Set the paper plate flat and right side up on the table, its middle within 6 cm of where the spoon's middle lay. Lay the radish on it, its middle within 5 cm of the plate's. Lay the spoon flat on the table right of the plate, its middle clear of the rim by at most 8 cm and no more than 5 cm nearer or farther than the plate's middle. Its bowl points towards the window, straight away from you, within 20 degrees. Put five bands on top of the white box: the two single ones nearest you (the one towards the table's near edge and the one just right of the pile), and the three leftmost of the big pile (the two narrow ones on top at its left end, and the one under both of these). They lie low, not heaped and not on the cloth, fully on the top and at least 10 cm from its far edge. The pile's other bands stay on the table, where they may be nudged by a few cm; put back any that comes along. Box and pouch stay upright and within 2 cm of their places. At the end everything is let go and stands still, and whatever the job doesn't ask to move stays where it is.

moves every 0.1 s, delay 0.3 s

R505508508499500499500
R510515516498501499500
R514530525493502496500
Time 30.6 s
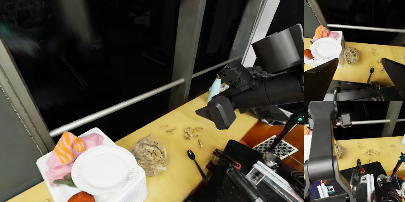C534 R538565329441557557570501571087

R516540531489502494500
R518550534485504492492
R518553533483505490492
R516556531482506489486
R515557530482506489492
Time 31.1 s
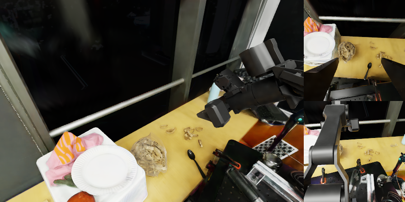C534 R544578339447567552573504568084

R515559526482507489484
R514559523482508489493
R513561518483510489483
R512563515483510489495
R511564511484510489483
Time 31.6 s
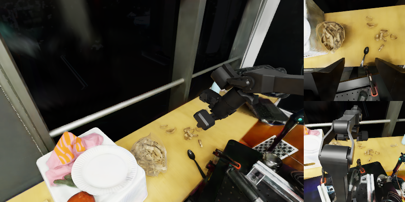C534 R552606353467589532581510558055

R511564508485510489494
R509564504487510490490
R506564502489510491500
R504559499492508493500
R502553499494506494500
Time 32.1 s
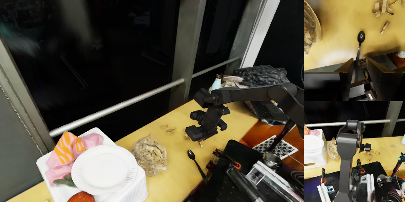C534 R558637358489599509591506540029

R500538500497503497500
R499526500
R498511501
R499503500
hold
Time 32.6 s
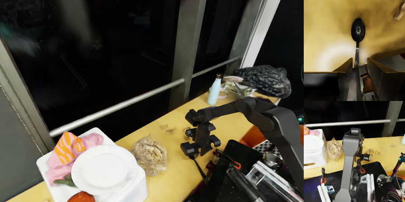C534 R559662358500600498595501530029

hold
hold
hold
R499510501
R498519502
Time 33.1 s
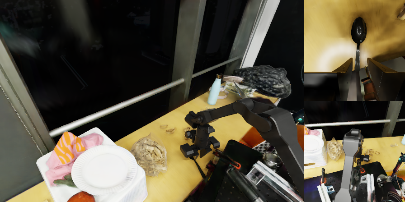C534 R559664358500600498595501530029

R498522502500501500500
R498519501
R498516501
R499515501
R500509500500500500477
R500503501500500500477
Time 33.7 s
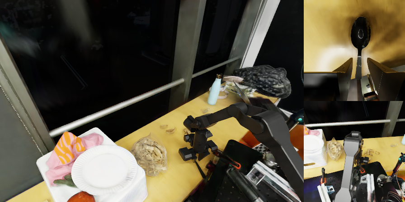C534 R558672358500600498596501529029

R500500501500500500492
hold
hold
hold
R498495503
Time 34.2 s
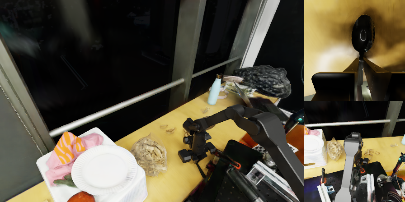C534 R558675358500600498596501530006

R497489505
R493489511
R492491513
R494496509
R498499503
hold
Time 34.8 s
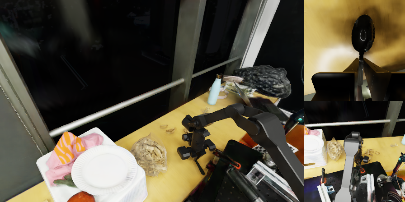C534 R556672361500600498595501530006

hold
hold
R499492507501501501500
R498483515502502501500
R489474528505504503500
R481468537508505505500
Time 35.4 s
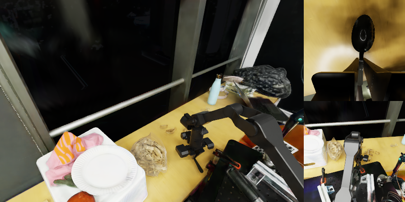C534 R555671363500600499596501530006

R487471540508503505500
R498478539508501504500
R520489532506497502500
R535498526504493501500
R548508519501491499500
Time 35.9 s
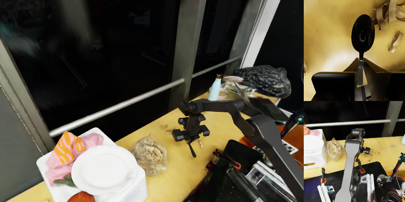C534 R549660377494600508597504524006

R554513515500490498500
R553519510500490497500
R552523508500490497500
R541526506500492498500
R531527504499494498500
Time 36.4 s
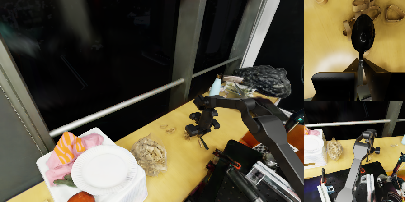C534 R571661389492599512593503536006

R517523503499497499500
R508518502
R502509501500499500520
R501502501501500500520
R500500501501500500511
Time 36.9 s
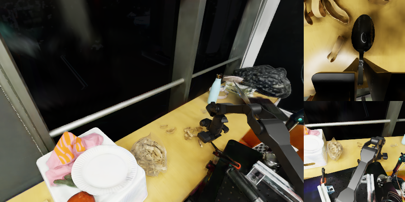C534 R587673390493599509589502546006

hold
hold
hold
hold
hold
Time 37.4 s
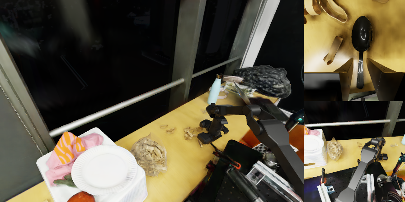C534 R587675391493599510589501546026

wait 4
R498487499
R495475498500501501500
R484462488499505503500
R475454480499508506500
R467454469498512508500
R463456465498513509500
R460461460497515510500
R458464459498515511500
